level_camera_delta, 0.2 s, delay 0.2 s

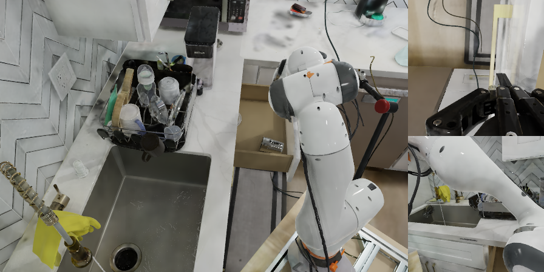R 442 1005 983, 5 100 6, -99 4 13, 0. Camera 931, 0 76 65, 100 0 0

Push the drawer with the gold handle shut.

R500503501500500500499
